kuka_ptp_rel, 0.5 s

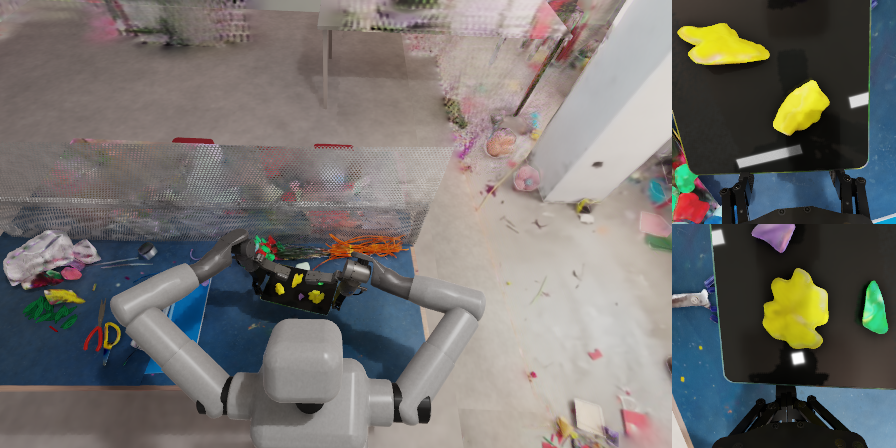R joints 99 39 -101 -110 68 67 31, 336 -44 159, -4 25 -97, 98 -15 -8, 0. L joints -122 49 131 -99 -37 23 -67, 404 218 164, -4 -16 -99, -98 22 0, 72. Camera -98 -42 1300, 57 0 -82, 4 -100 2

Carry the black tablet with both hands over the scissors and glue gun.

R: PTP_REL {A1 2.49, A2 -6.00, A3 -2.45, A4 2.86, A5 9.30, A6 -0.86, A7 -7.20}
L: PTP_REL {A1 -1.44, A2 3.56, A3 1.95, A4 0.51, A5 2.68, A6 -3.32, A7 -1.88}
